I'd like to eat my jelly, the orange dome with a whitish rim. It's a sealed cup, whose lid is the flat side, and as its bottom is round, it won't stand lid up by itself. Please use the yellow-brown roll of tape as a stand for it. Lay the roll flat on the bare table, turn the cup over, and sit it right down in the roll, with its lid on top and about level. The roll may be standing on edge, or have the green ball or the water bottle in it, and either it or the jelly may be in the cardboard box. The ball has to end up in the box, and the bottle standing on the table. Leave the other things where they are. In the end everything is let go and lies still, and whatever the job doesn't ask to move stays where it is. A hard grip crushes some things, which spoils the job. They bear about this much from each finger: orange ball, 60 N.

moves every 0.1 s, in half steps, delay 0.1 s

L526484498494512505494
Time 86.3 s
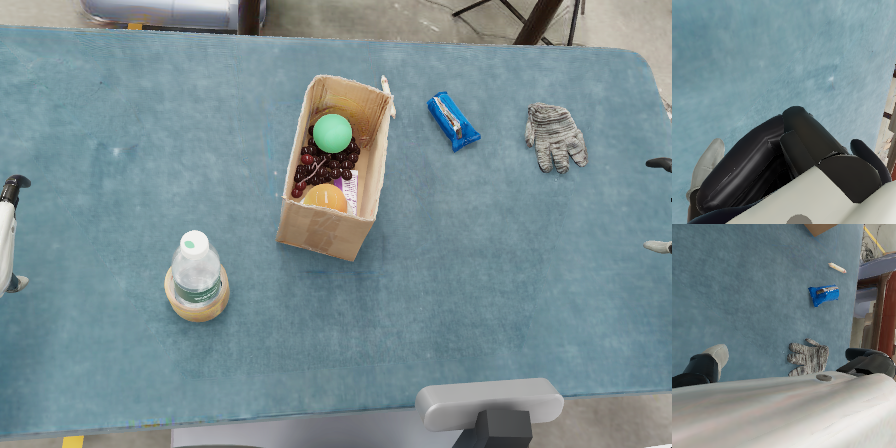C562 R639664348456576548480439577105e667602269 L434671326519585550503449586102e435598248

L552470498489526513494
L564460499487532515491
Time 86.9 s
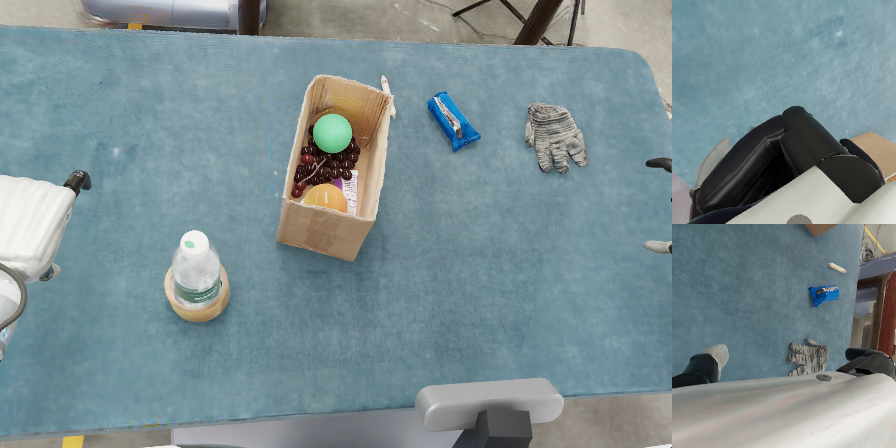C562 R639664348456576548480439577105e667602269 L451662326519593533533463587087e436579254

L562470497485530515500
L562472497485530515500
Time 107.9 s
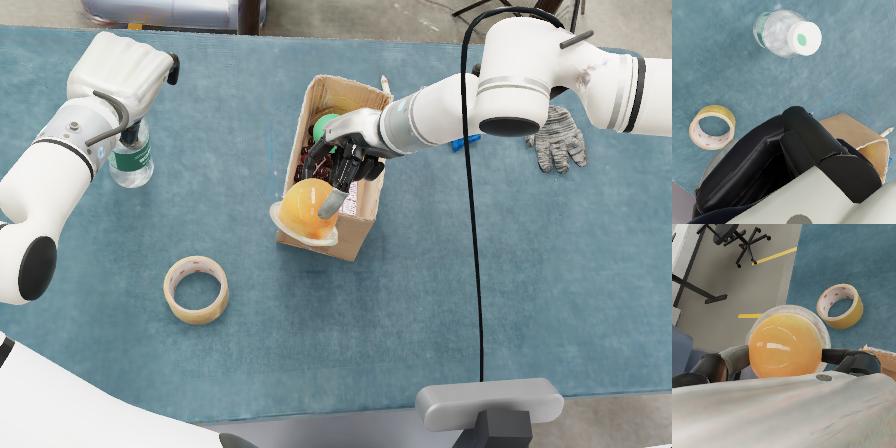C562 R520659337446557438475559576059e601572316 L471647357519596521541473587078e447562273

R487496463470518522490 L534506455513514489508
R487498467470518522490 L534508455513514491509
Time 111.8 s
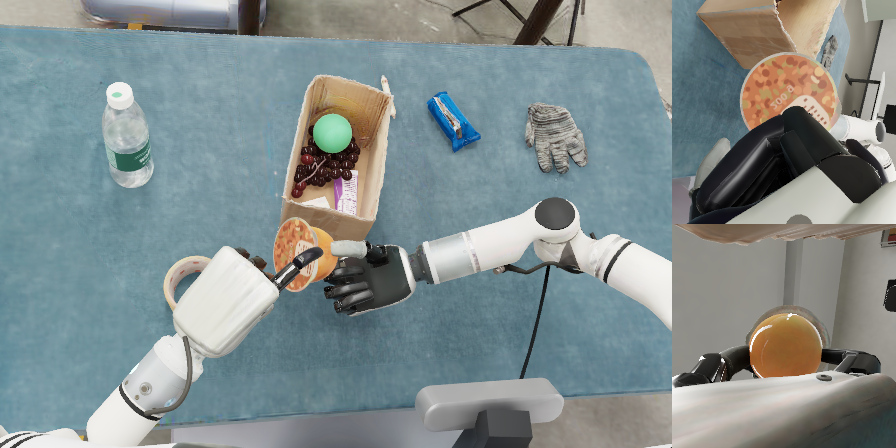C562 R522672325420441505441581500059e628636297 L513664313571556543547417530095e446626260

L504510526
L502508524502498498500
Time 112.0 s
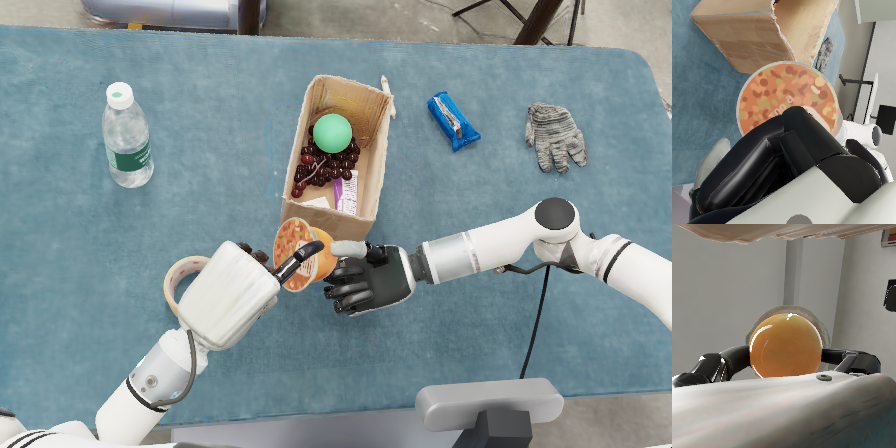C562 R522672325420441505441581500059e628636297 L514665316572554543545416530095e449629261

L501506514
L501506512
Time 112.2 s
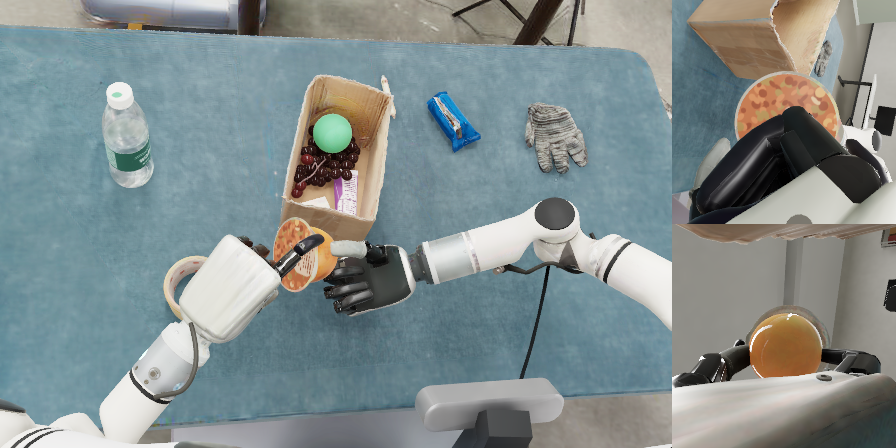C562 R522672325420441505441581500059e628636297 L514666318572553544545415529095e450631262

L501506514
L501506514
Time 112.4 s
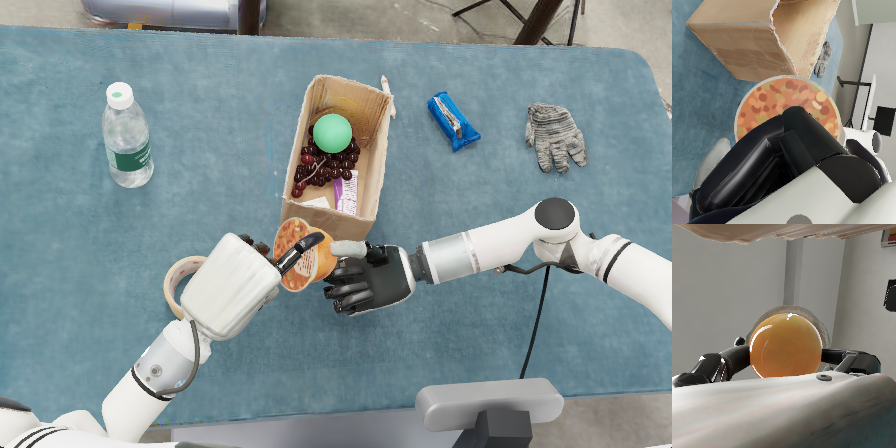C562 R522672325420441505441581500059e628636297 L514667319572553544544415529095e450631263

L501506512
L501506512
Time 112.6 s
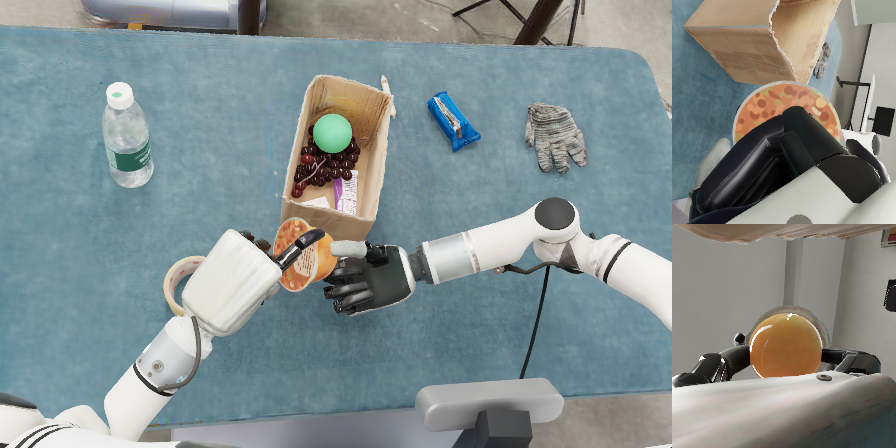C562 R522672325420441505441581500059e628636297 L514667320572553544544415529095e451632263

L501506512
L499504508498500500460
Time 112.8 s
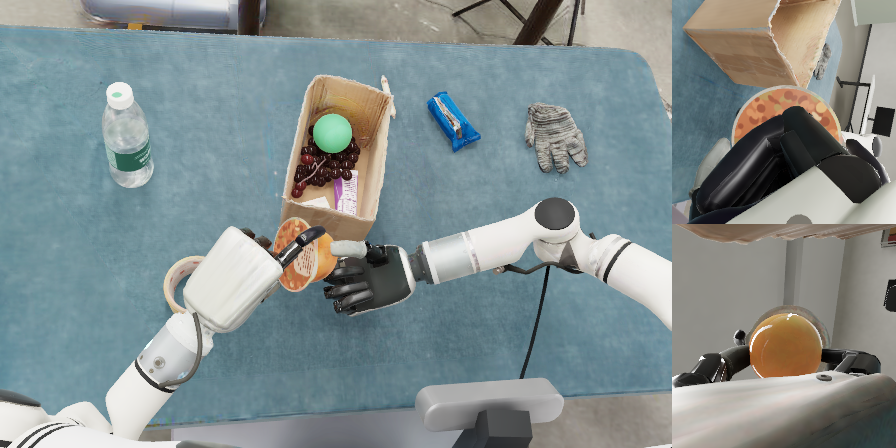C562 R522672325420441505441581500059e628636297 L514667321572553544544415529095e452632264

L498502504498500500460
L498502502500500500460
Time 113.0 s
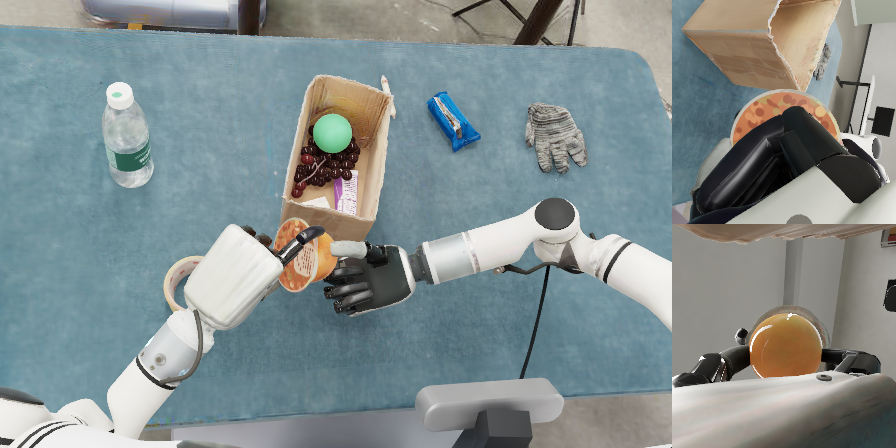C562 R522672325420441505441581500059e628636297 L515668322573553544544415529090e452632264

L498502502500500500460
L498502500500498500460
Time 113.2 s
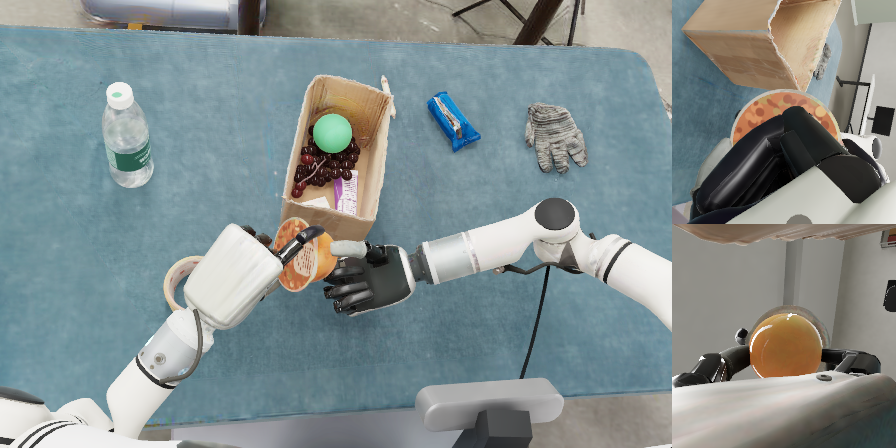C562 R522672325420441505441581500059e628636297 L514668322573553544544415529090e452633264

hold
hold
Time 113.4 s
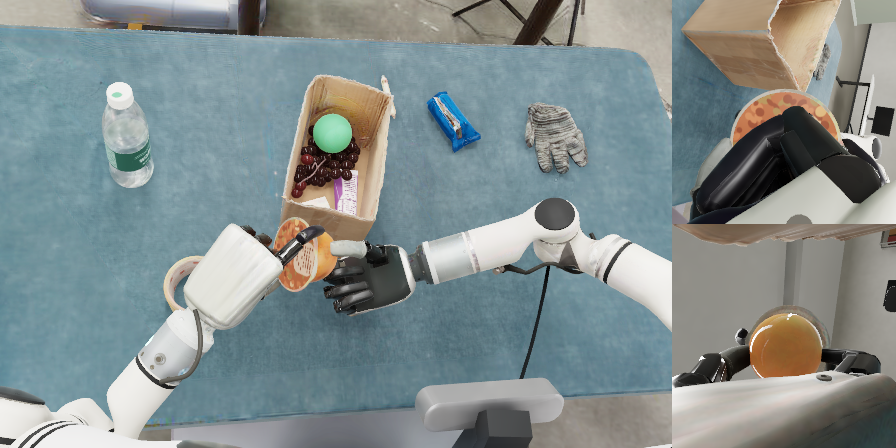C562 R522672325420441505441581500059e628636297 L514668322573553544544415529090e452633264

hold
hold
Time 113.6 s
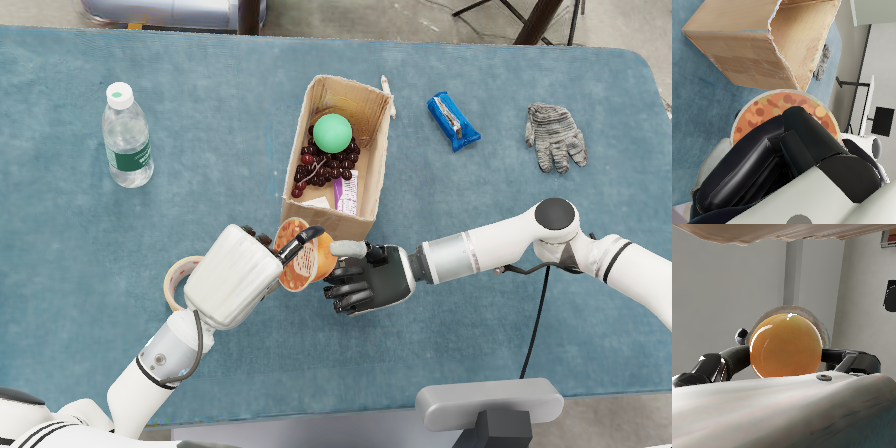C562 R522672325420441505441581500059e628636297 L514668322573553544544415529090e452633264

R502500500500500500532
R502500500500500500532
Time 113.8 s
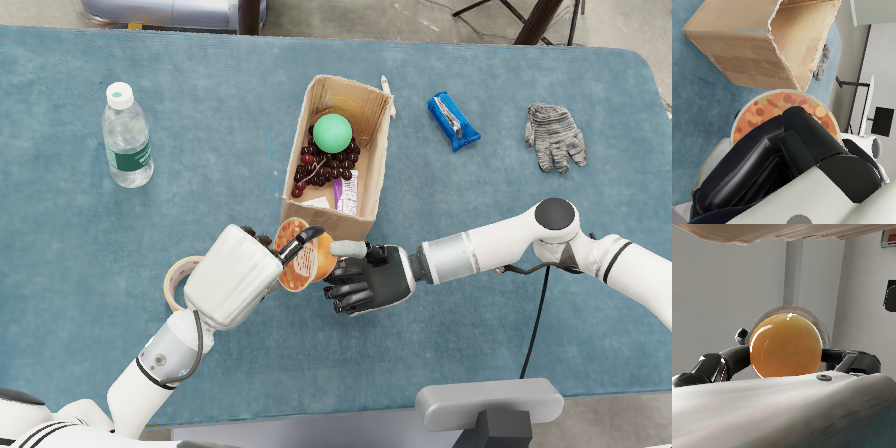C562 R522672325420441505441581500059e628636297 L514668322573552544544415529090e452633264

R500500500500500500526
R500504500500500498507
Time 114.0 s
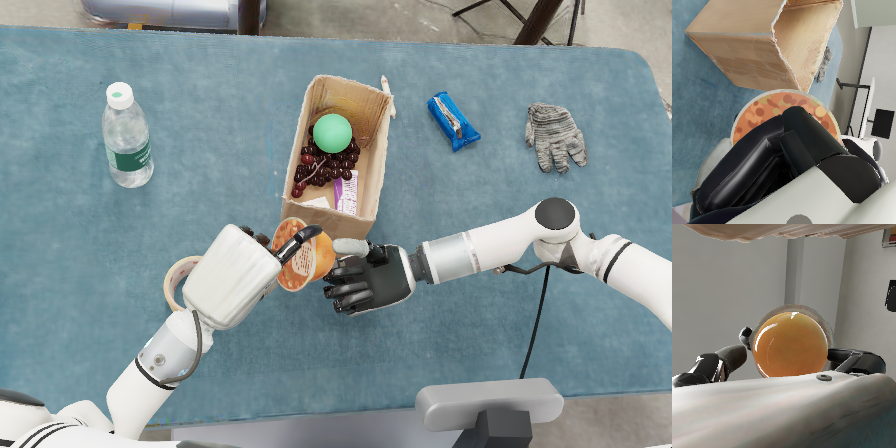C562 R522671325420440505440580499075e628636297 L514668322572553545544415530090e452633264

R502504500
R502504500
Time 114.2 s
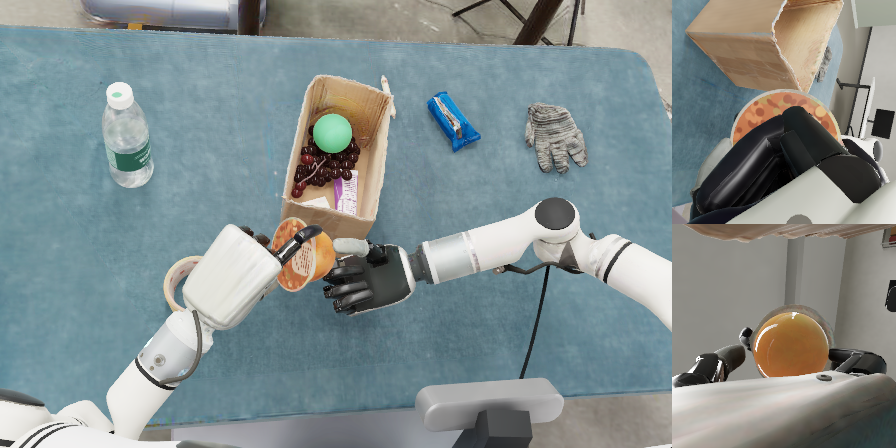C562 R522671325420440506440580499077e628636297 L514668322572553545544415530090e452633264

R502504500
R524520502
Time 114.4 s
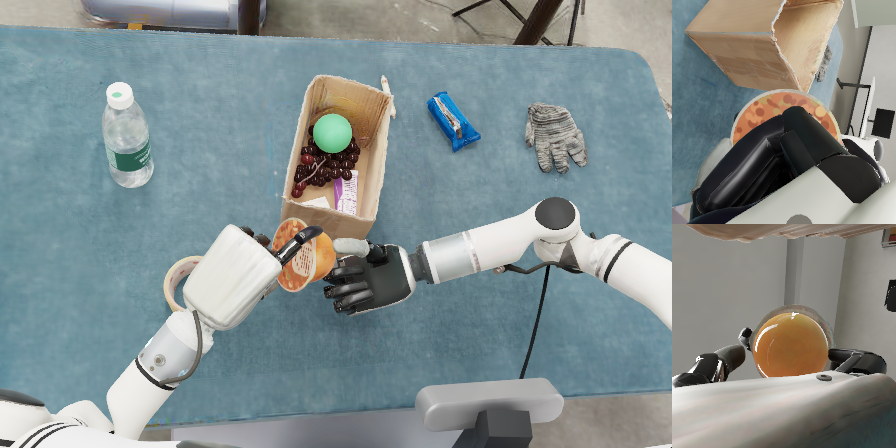C562 R522671325420441505440580499077e628636297 L514668322572553545544415530090e452633264

R546534504
R562534507 L486504503495500514490
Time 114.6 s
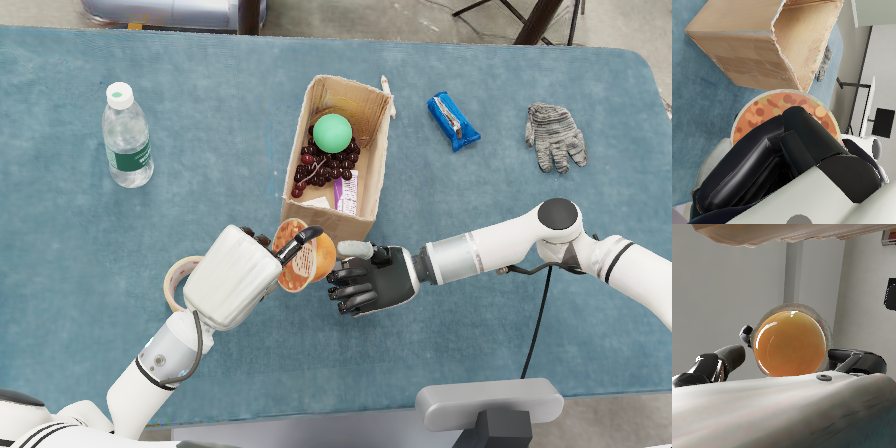C562 R525674325419441504441581500077e628636297 L514668322572553545544415530090e452632264

R566524505 L470512504492500525490
R546514506 L472510504492500521490
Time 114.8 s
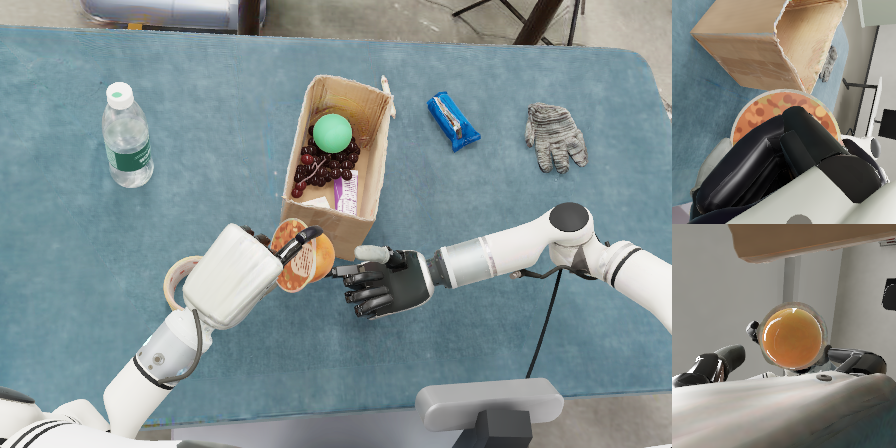C562 R530677325419441504441581500077e629637295 L514668322571556544546417531090e451631264

R548502508 L476510504492500519490
R562490507 L474512504490500523490
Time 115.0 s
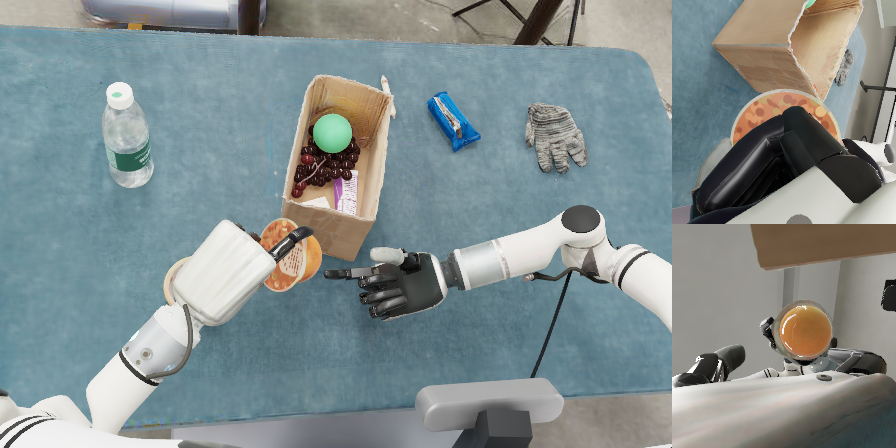C562 R536678326419441505441581499077e630637294 L510670322564564542555423533090e446625265

R565492509 L470514504492498523490
R565492509 L472514504492498523490
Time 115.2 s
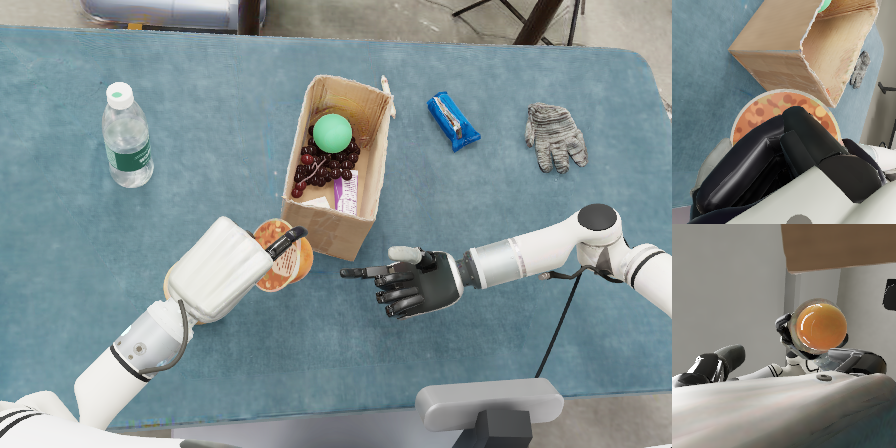C562 R541678326419441505441581499077e632636294 L508671323560569540560428535090e444621265

R567488510 L470516504490498525490
R563490511 L469512506492498523490
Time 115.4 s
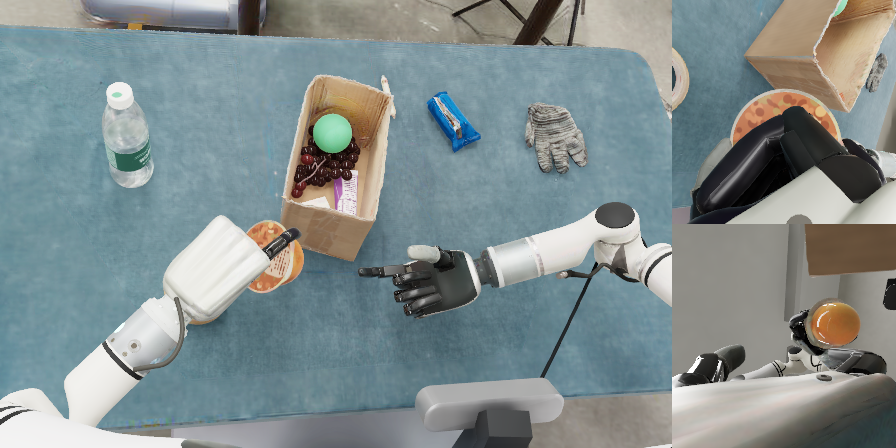C562 R549677327419441505441581499077e635635293 L505672323552576539566435537090e442615266

R563488509 L470514504492500523490
R570488508 L470516504490500525490
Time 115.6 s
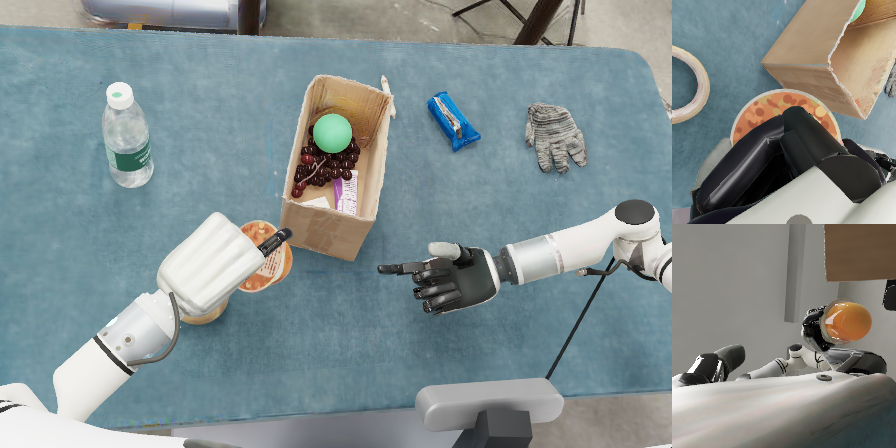C562 R555676328419441505441581499077e637634293 L502674323546581537571442539090e440610267

R563490509 L472516504492498523490
R534494507 L468518503490498525490
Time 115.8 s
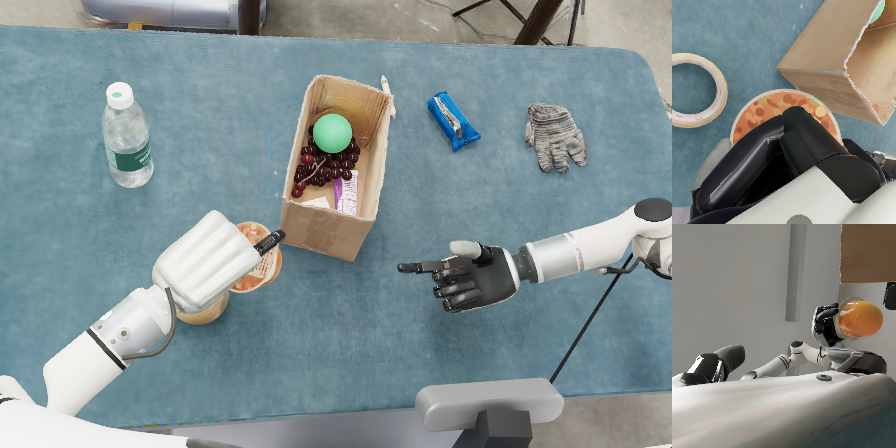C562 R560675328419441505441581499077e638633293 L500675323540585534575448540090e439607267

R508496505 L461524505487498531490
R498496502 L455526506489498537490
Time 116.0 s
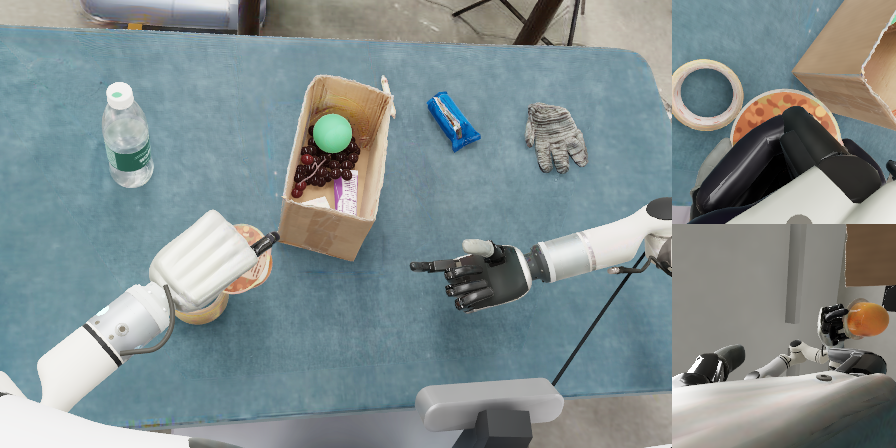C562 R565675329419441506441581499077e638632294 L496677324530590531580459543090e438601268

L457526505487498535490
L457528505487498533490
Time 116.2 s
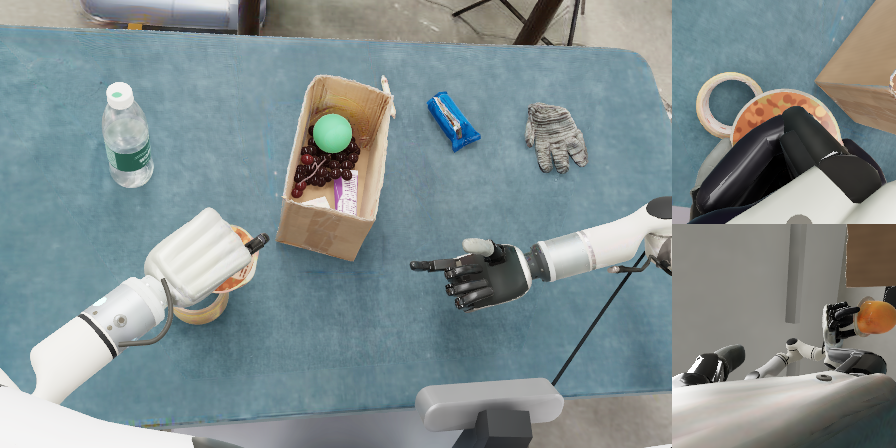C562 R565675329419441505441581499077e638632294 L493679324520593529584468544090e438597269

L461526505489498531490
L474518502492498521490
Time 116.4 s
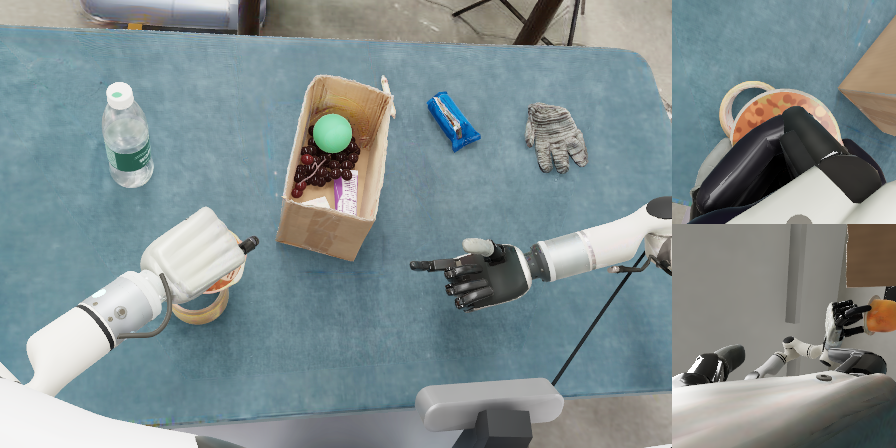C562 R565675329419441505441581499077e638632294 L488683325506597524587483546090e438592271

L484516501495498514490
L488518503495498510490
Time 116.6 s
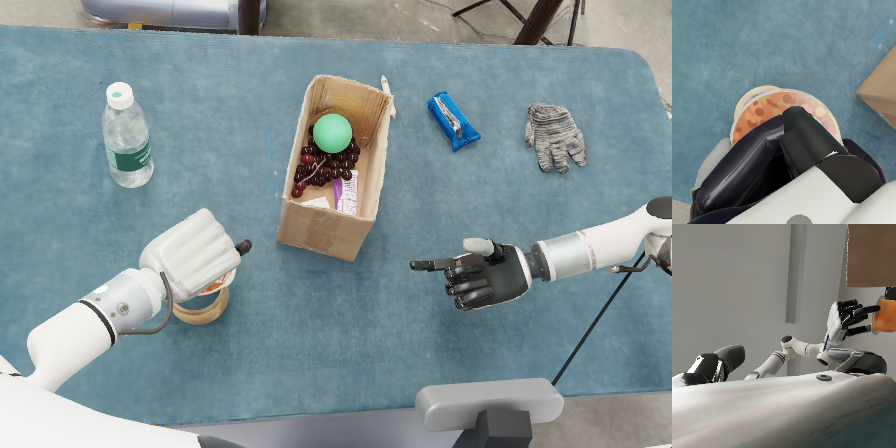C562 R565674329419441505441581499077e638632294 L486685325499598522588490546090e439590271

L490518501495500508490
L492514501498500506490
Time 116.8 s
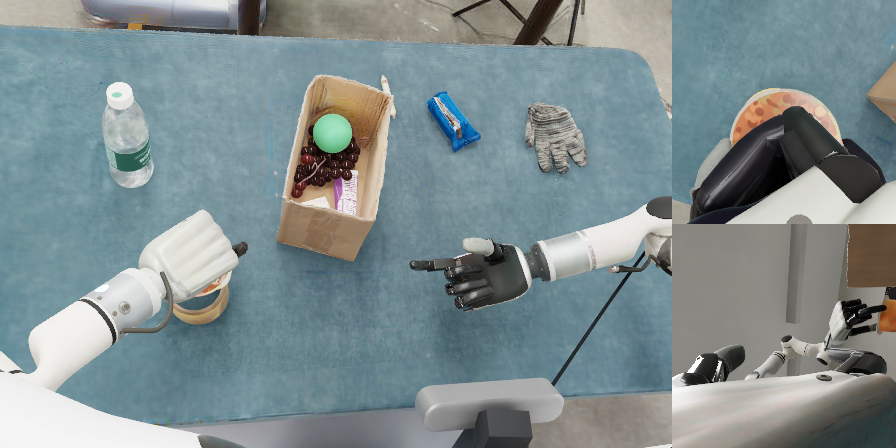C562 R565674329419441505441581499077e638632294 L484686325496598520588494547090e439589272

L492514501498500506490
L492516501498498506490
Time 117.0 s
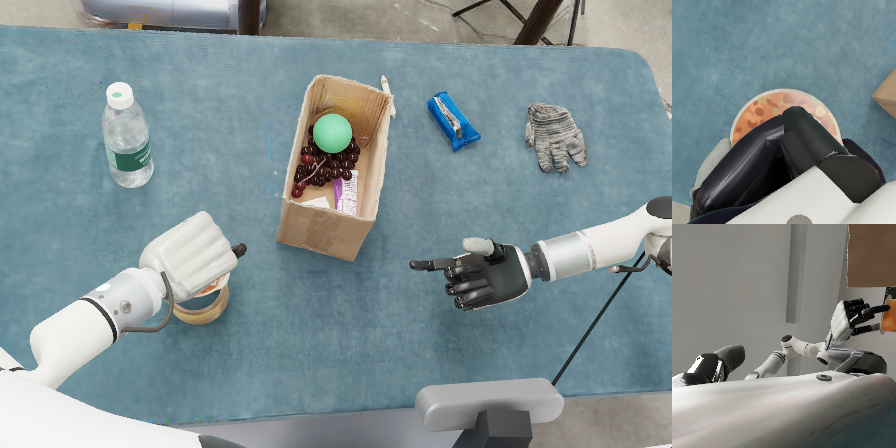C562 R565674329419441505441581499077e638632294 L484688325494598520589496546090e439590272

L492514501497498508490
L494512502498498506490
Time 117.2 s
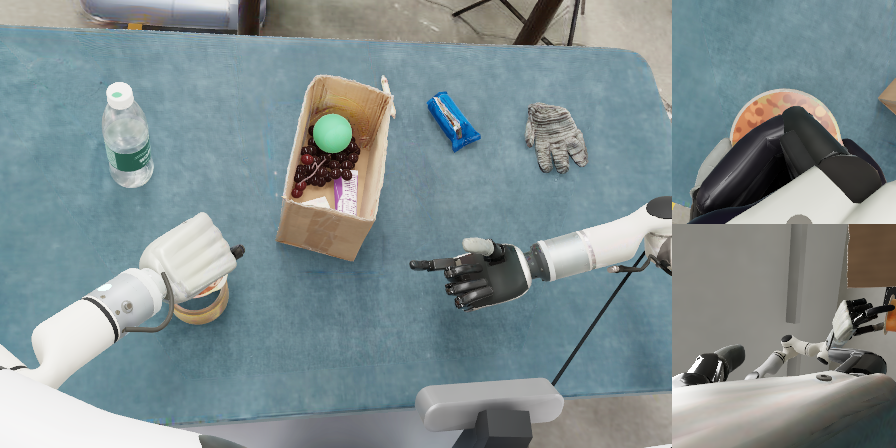C562 R565674329419441505441581499077e638632294 L483689325492598519588498547090e439590272

L498506502
hold
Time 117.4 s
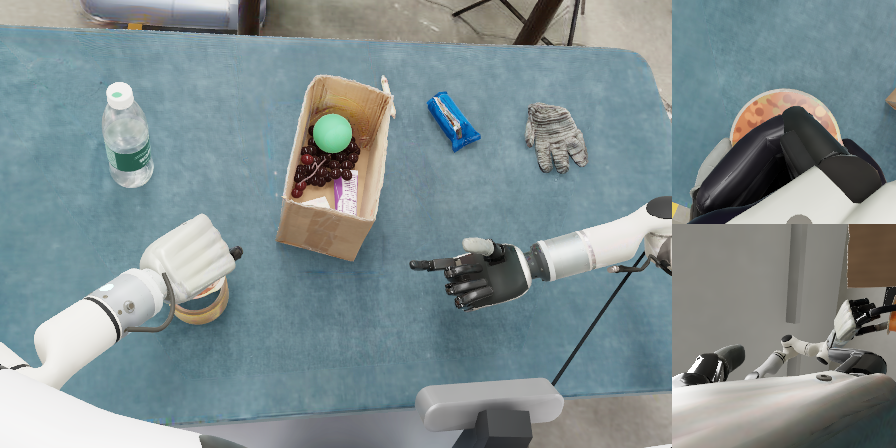C562 R565674329419441505441581499077e638632294 L482690325490598519588500547090e439590273

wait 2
L500506500
L500512500
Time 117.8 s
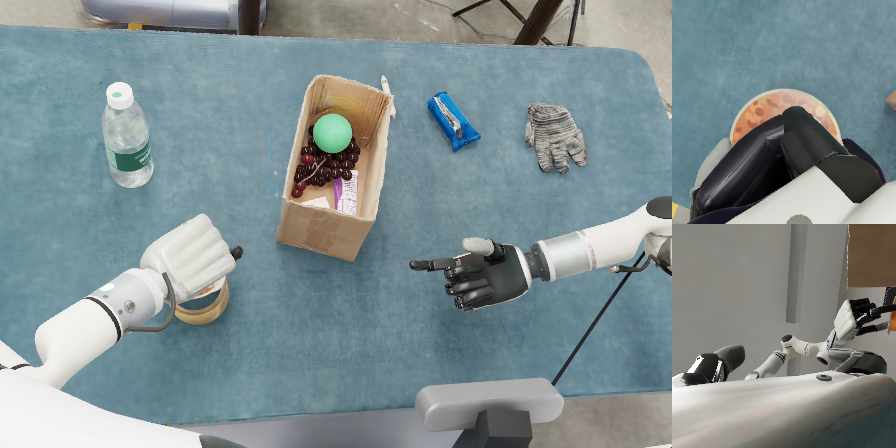C562 R564674329419441505441581499077e638632294 L482691325490598519588500547090e439591273

L500516498
L498514498
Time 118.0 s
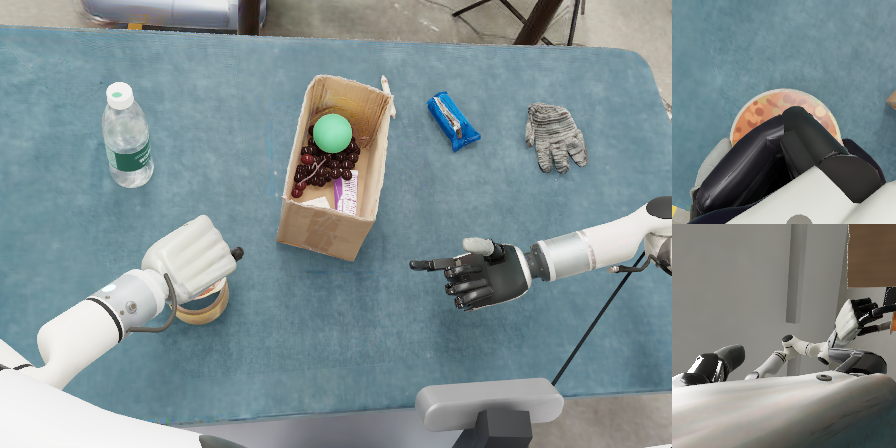C562 R564674329419441505441581499077e638632294 L483692325490598518588500547090e439592273

L498514498
L498514498
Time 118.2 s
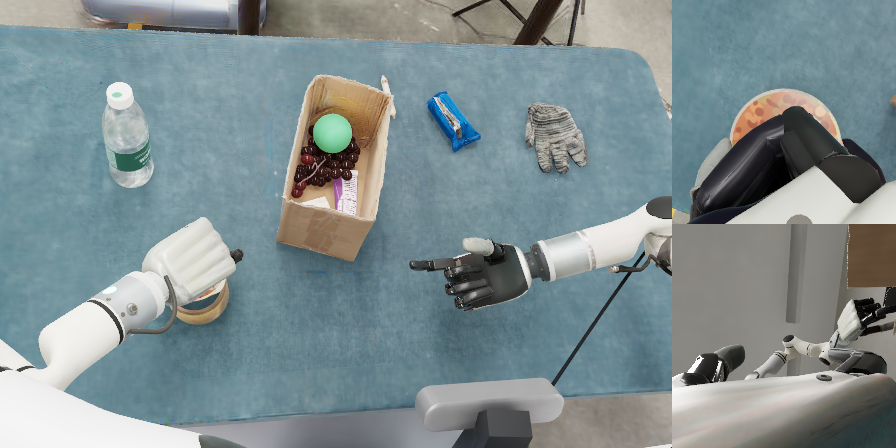C562 R564674329419441505441581499077e638632294 L482693325490598518588500547090e439593273

L500514498
L500514498
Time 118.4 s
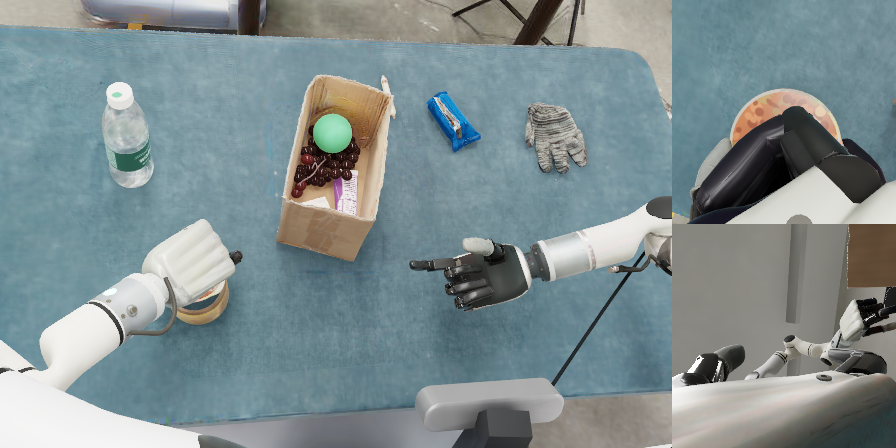C562 R564674329419441505441581499077e638632294 L482695325490598518588500547090e439594273

L500514498
L500514498
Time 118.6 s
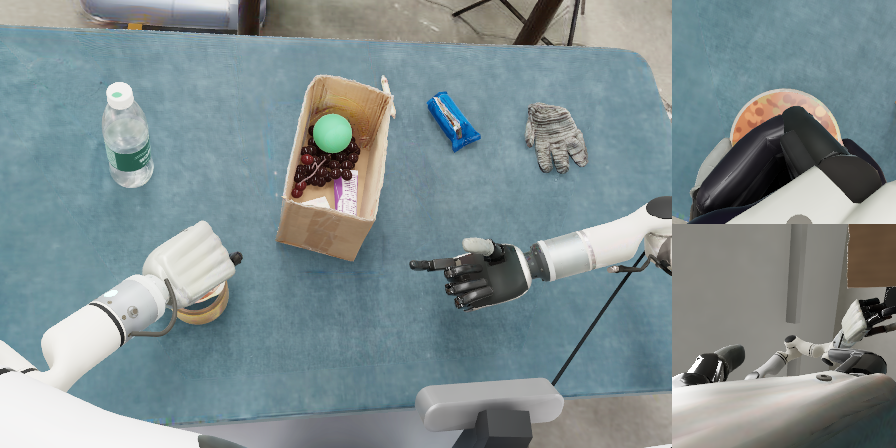C562 R564674329419441505441581499077e638632294 L482696326490598519588500547090e439596273

L500514498
L500514498
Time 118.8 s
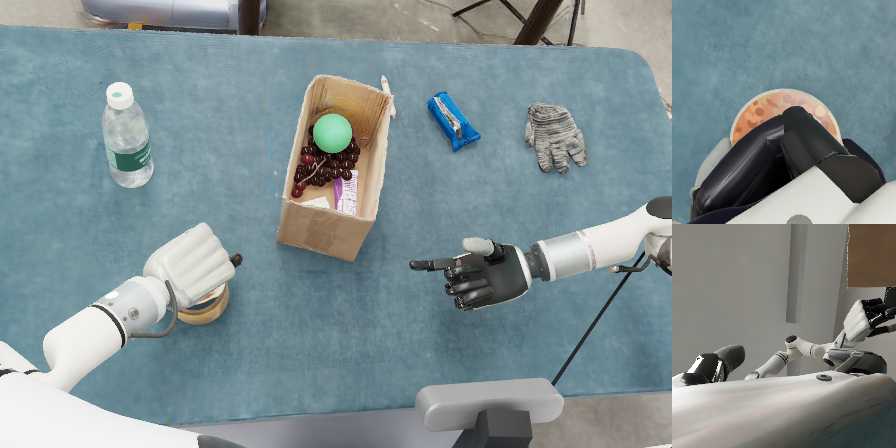C562 R564674329419441505441581499077e638632294 L482697326490598519588500547090e440597273

L500514498
L500514498
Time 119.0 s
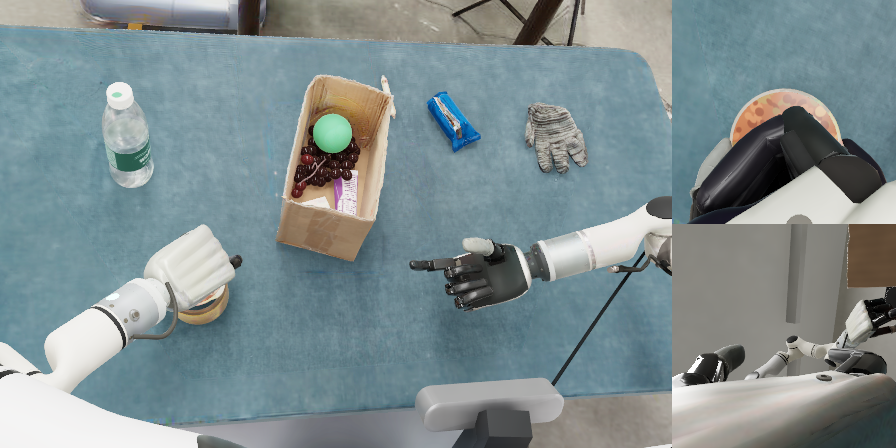C562 R564674329419441505441581499077e638632294 L482699326490598518588500547090e440599273

L500514498
L500514498
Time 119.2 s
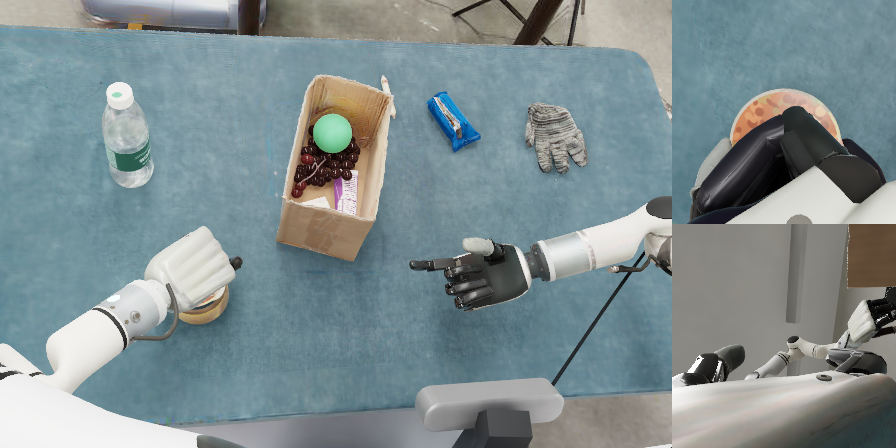C562 R564674329419441505441581499077e638632294 L482700326490598518588500547090e440600273

L500514498
L500514496
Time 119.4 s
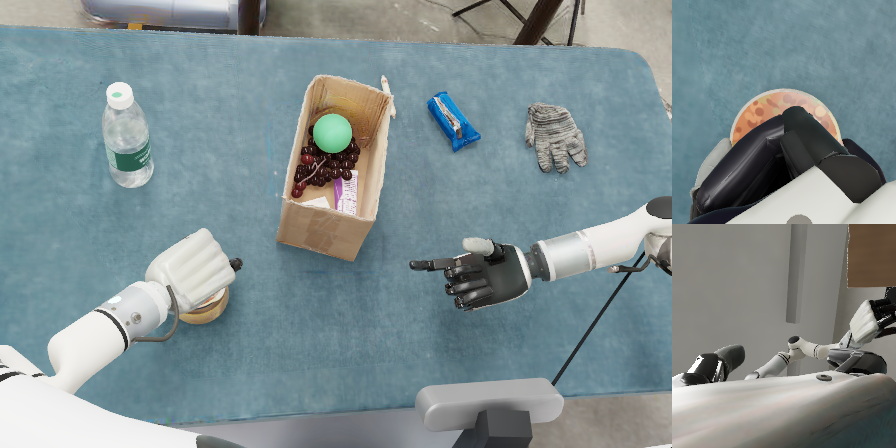C562 R564674329419441505441581499077e638632294 L482702326490598518588500547090e440601273

L500514496
L500514498
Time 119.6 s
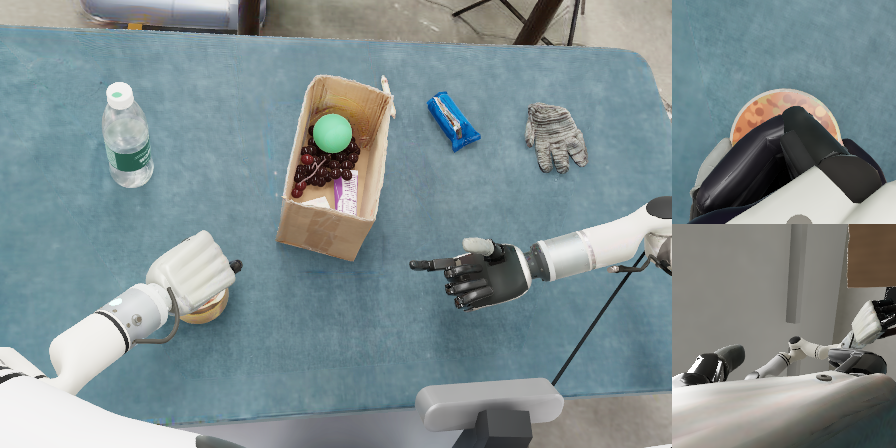C562 R564674329419441505441581499077e638632294 L482703325490598518588500547090e440603273

L500508498
hold
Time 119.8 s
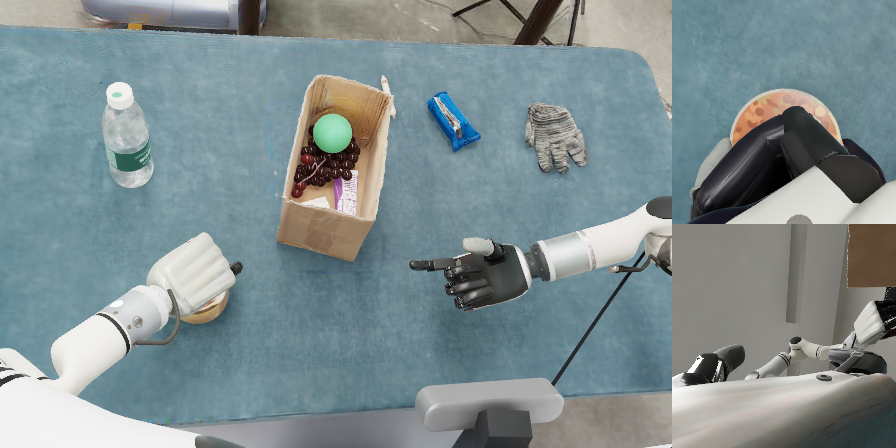C562 R564674329419441505441581499077e638632294 L482704325490598519588500547090e441604273

hold
hold
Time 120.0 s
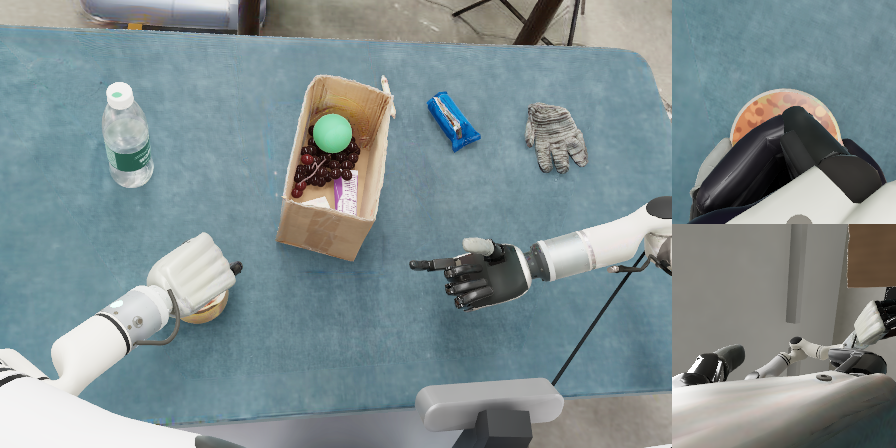C562 R564674329419441505441581499077e638632294 L482704326490598519588500547090e441604273

L500502498500500500519
L500502498500502500519
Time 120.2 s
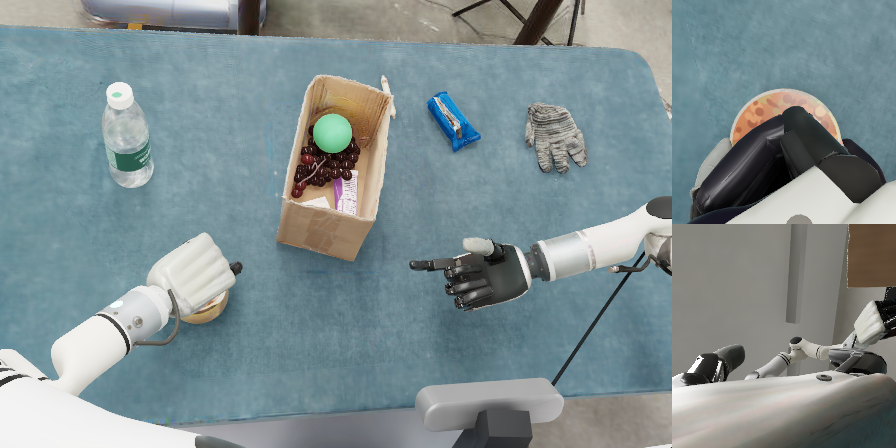C562 R564674329419441505441581499077e638632294 L482704325490598519588500547090e441604273

L500500498500502500516
L498500500500500500505
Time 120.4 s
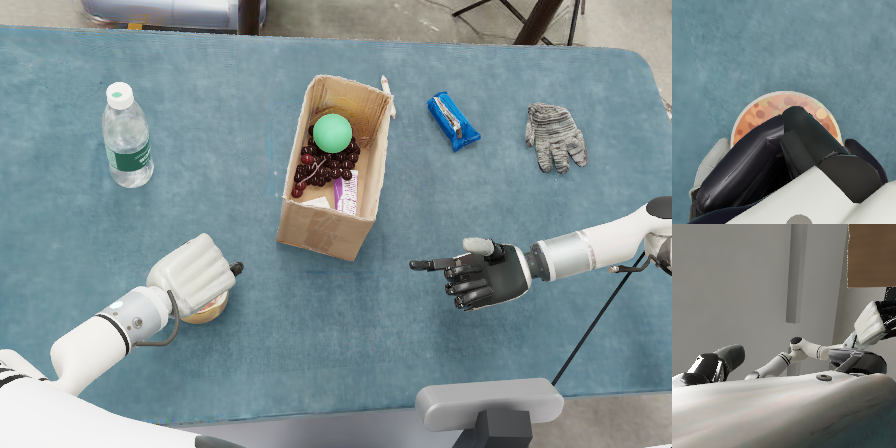C562 R564674329419441505441581499077e638632294 L482704325490598519588500547095e441604273

hold
hold
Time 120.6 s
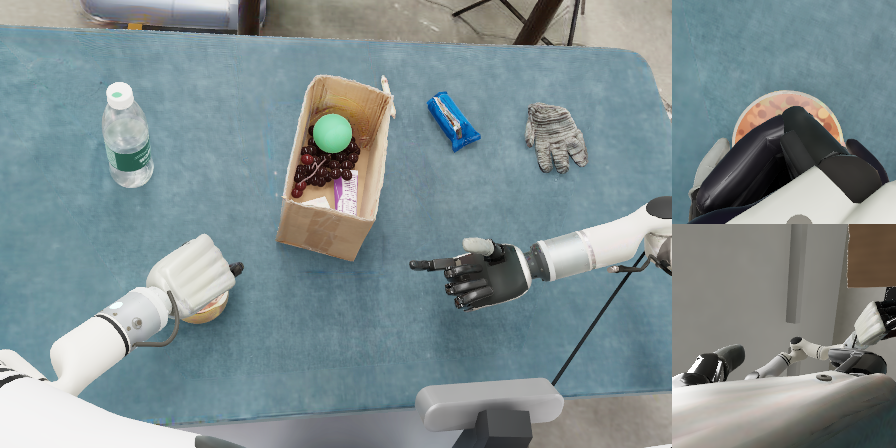C562 R564674329419441505441581499077e638632294 L482704325490598519588500547096e441604273

hold
L509488483
L519476465
L515446459
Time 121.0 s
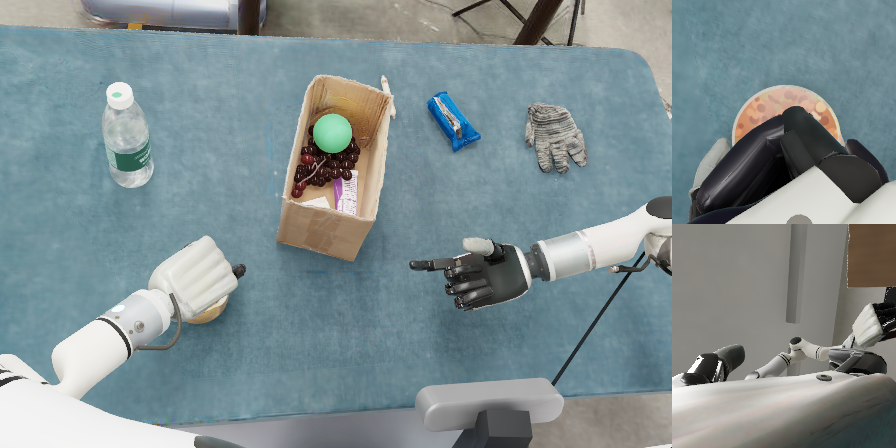C562 R564674329419441505441581499077e638632294 L484703323490598519589500546096e440602272

L507422464
L460420477
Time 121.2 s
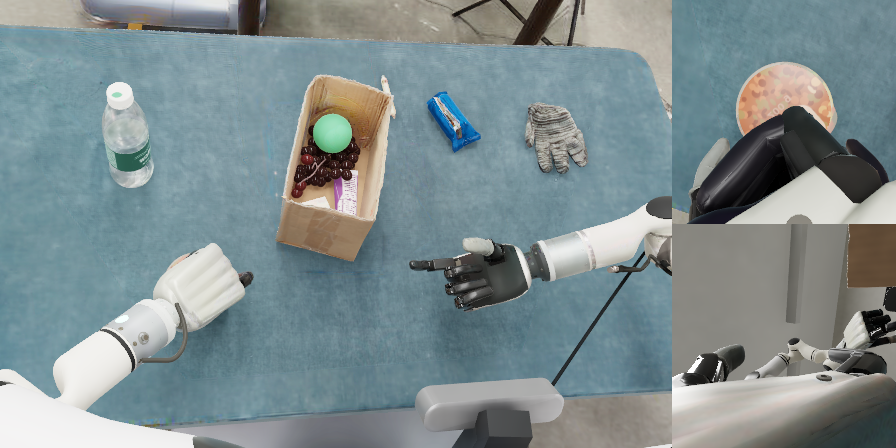C562 R564674329419441505441581499077e638632294 L486696319491598519589499546096e438597270

L419430485
L408448491
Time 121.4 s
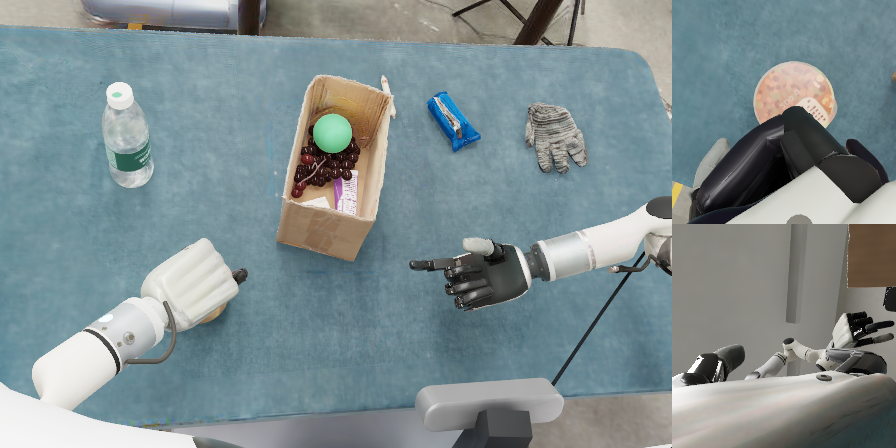C562 R564674329419441505441581499077e638632294 L481688317492598518588499547096e437589268

L426462492
L436470493
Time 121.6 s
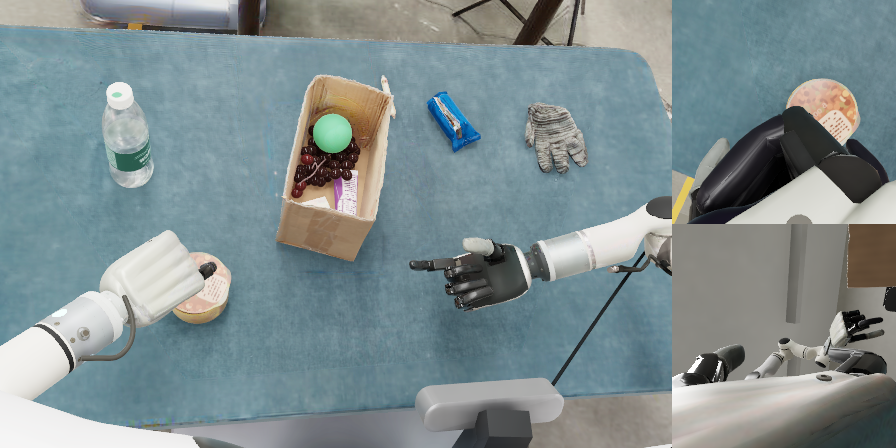C562 R564674329419441505441581499077e638632294 L473684316491598518588499547096e438583267

L452478494
L460482495
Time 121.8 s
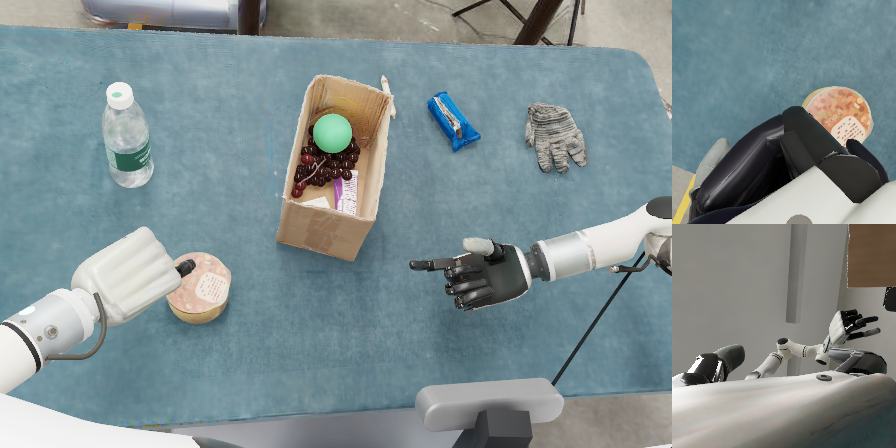C562 R564674329419441505441581499077e638632294 L467681315491598518588499547096e438580266

L464484493
L464484495
